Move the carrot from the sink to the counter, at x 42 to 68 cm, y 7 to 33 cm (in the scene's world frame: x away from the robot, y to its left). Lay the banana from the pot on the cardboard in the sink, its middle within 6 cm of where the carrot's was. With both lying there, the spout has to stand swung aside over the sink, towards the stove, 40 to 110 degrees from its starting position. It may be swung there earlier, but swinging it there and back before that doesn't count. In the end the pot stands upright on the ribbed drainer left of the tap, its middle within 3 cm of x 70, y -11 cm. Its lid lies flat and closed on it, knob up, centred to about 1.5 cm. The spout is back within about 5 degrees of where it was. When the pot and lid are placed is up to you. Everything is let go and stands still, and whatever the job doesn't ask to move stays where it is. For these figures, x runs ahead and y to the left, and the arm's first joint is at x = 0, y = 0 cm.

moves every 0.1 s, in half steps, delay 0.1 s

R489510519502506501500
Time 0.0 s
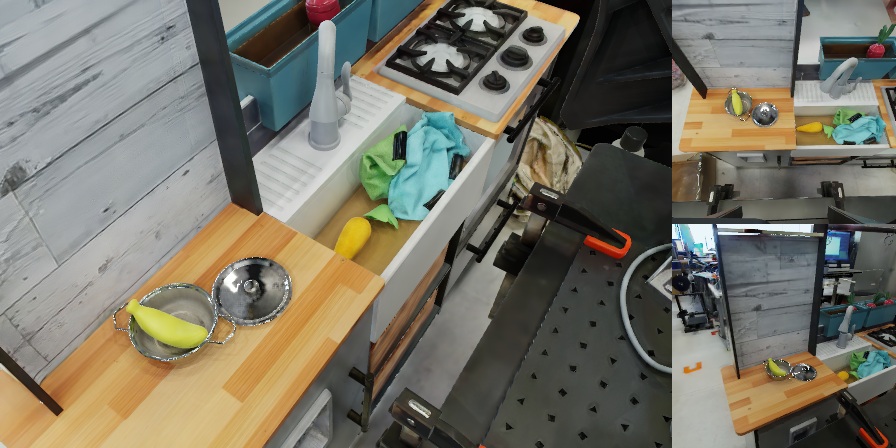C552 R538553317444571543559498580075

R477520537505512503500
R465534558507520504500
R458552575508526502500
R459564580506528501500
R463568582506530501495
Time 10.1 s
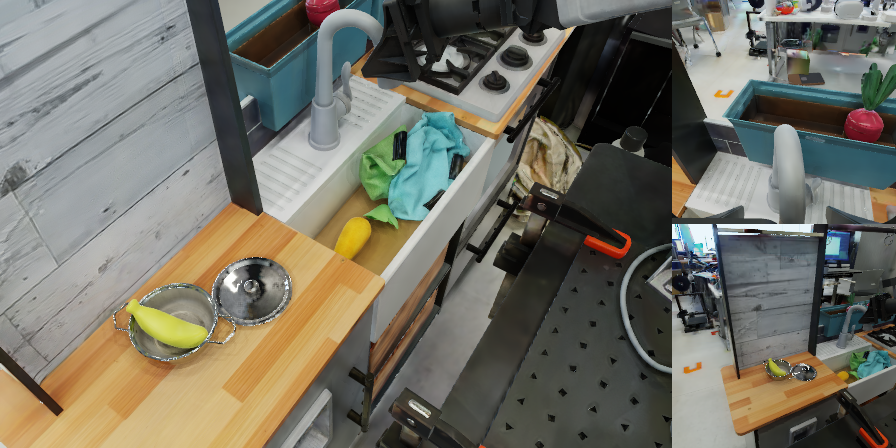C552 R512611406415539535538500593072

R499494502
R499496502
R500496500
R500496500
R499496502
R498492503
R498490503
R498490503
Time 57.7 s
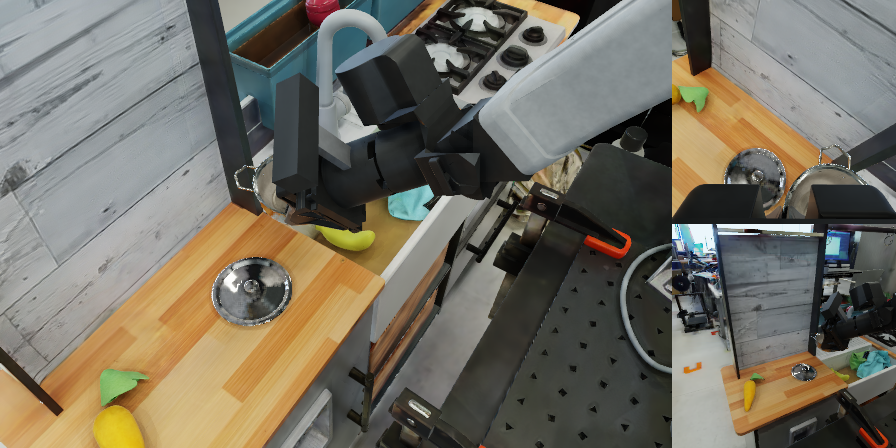C552 R488619347419557516500472596006

R537500548499488497495
R536510555500488496495
R534526554498488495495
R539540556495486493495
R537540541493488492495
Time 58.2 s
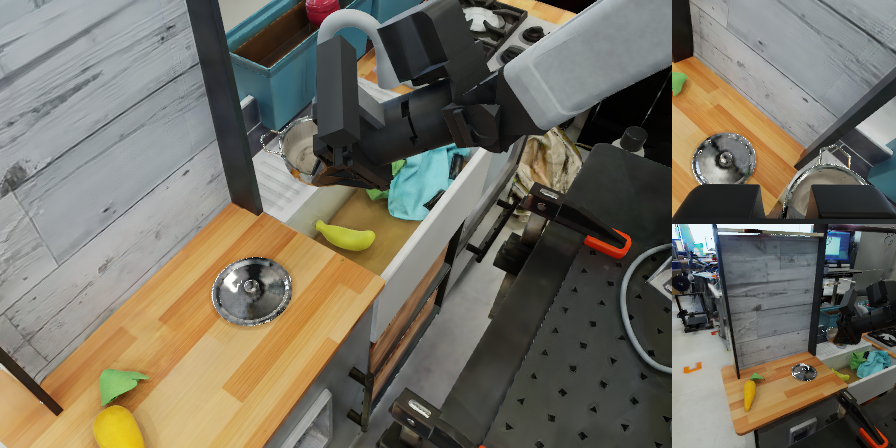C552 R495619360418554515497469595006

R528544543494488490495
R514548545495486493495
R504538534497486494495
R482550515494486494495
R469560506492486493495
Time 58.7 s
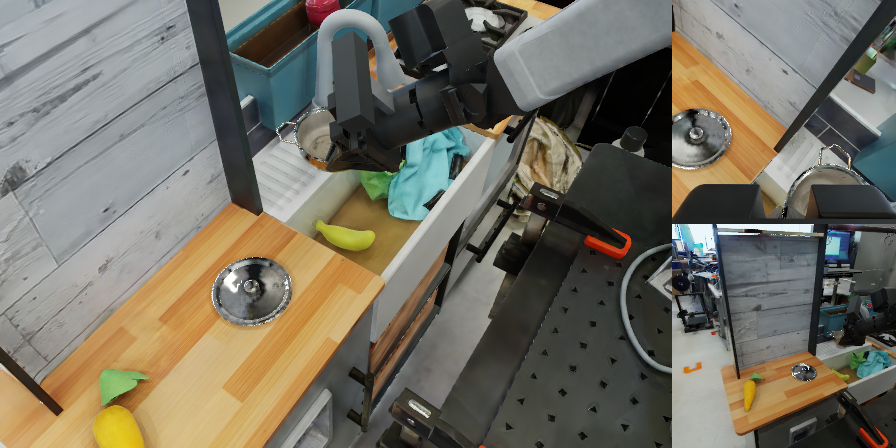C552 R498626371418556513494469595006

R464554503494488494495
R465556501493490492495
R464552491493490492495
R457548494494490494495
R466540488494492494495
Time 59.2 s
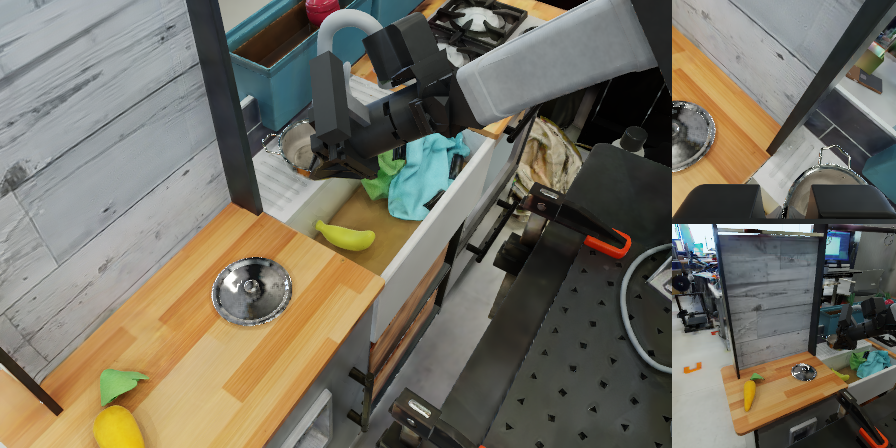C552 R491635377418556510491469595006

R477538487492492493495
R487536490492494493495
R490532494492496493495
R491528491492496493495
R492526489492496493495
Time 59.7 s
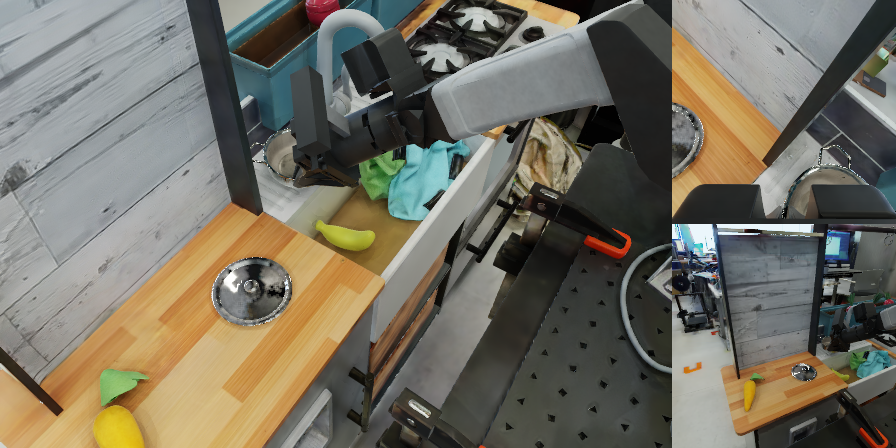C552 R486641378418556509489469595006

R492524489492496493495
R492526489492496493495
R491528488492496493495
R494526485492496493495
R497522480492496493495
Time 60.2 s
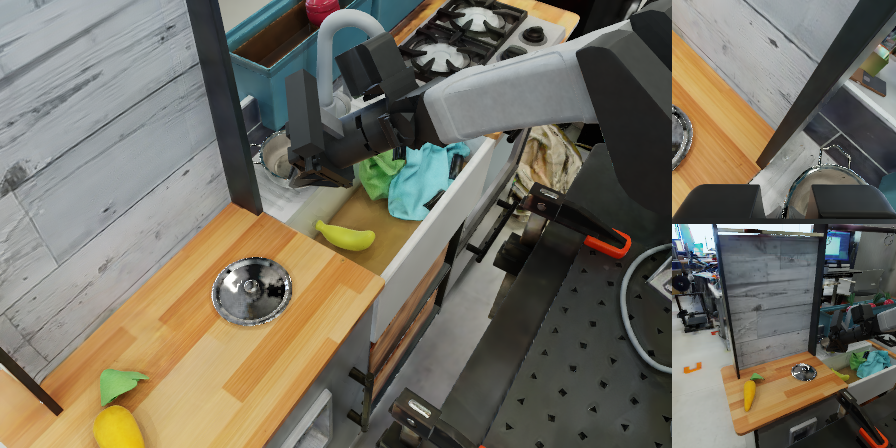C552 R485643381417556509489469594006

R500518479492496493495
R497514480494496494495
R497512480494496494495
R497512480494496494495
R498512483494496494495
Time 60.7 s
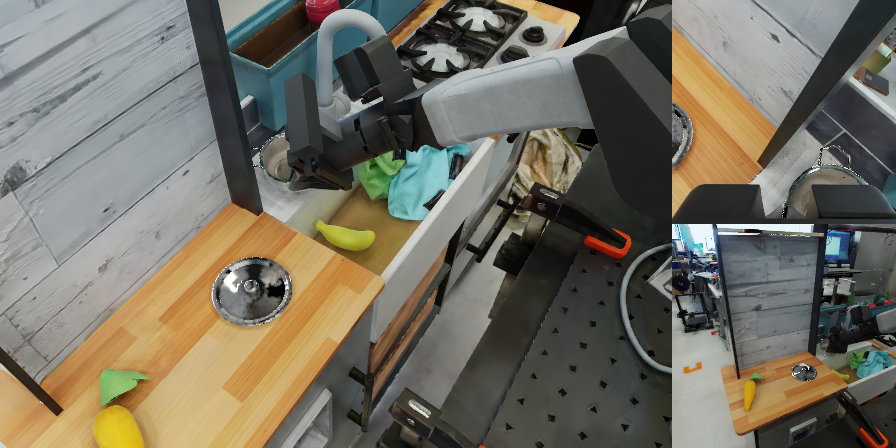C552 R485644380418557508489470595006

R501510487496496495495
R502506492
R504502497
hold
R500496504
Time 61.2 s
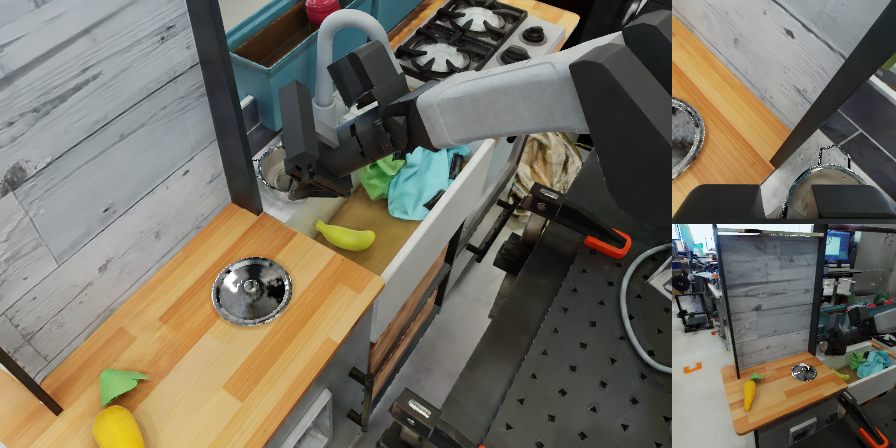C552 R485646377420559505487473595006

R500496504
R500496504
R501498503
R501498503
R501498503
hold
R501498503
R501500503502502501527
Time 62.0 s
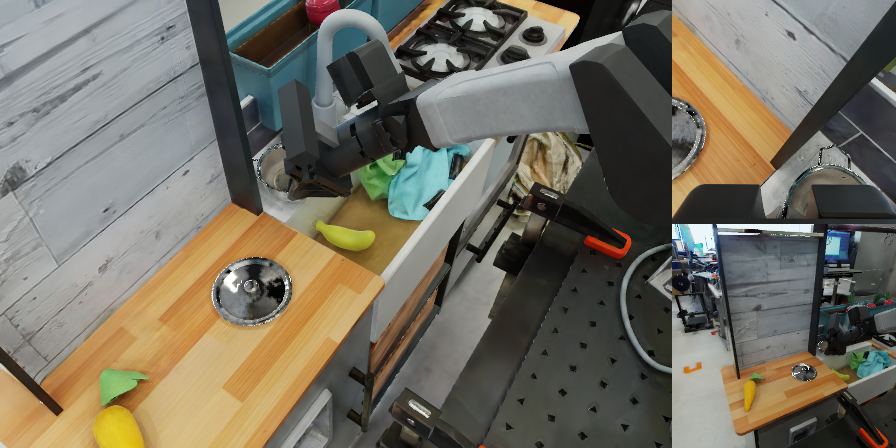C552 R484646377419559505486473595006

R501498503502502501527
R501500503502502501523
hold
hold
hold
